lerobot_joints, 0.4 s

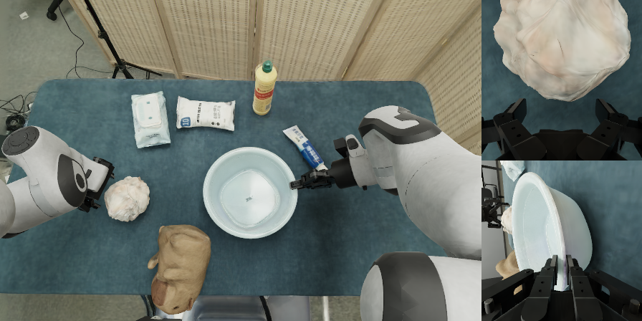R joints 15 27 -27 -125 64 102 -108, 479 -164 98, -13 81 -57, 9 -56 -82, 11. L joints 5 16 12 -142 -13 155 87, 441 395 42, -2 -5 -100, -98 22 1, 85. Camera 243 -10 852, 37 1 -93, 6 -100 1
{"right_j1.pos": 15.1, "right_j2.pos": 26.5, "right_j3.pos": -26.8, "right_j4.pos": -124.9, "right_j5.pos": 64.1, "right_j6.pos": 102.3, "right_j7.pos": -108.4, "right_grip.pos": 13, "left_j1.pos": 5.0, "left_j2.pos": 15.6, "left_j3.pos": 12.3, "left_j4.pos": -142.2, "left_j5.pos": -12.9, "left_j6.pos": 155.1, "left_j7.pos": 86.5, "left_grip.pos": 100}

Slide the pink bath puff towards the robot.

{"right_j1.pos": 14.1, "right_j2.pos": 26.0, "right_j3.pos": -27.0, "right_j4.pos": -124.4, "right_j5.pos": 63.9, "right_j6.pos": 99.3, "right_j7.pos": -108.1, "right_grip.pos": 0, "left_j1.pos": 4.7, "left_j2.pos": 15.3, "left_j3.pos": 11.8, "left_j4.pos": -142.8, "left_j5.pos": -12.9, "left_j6.pos": 155.7, "left_j7.pos": 85.9, "left_grip.pos": 100}
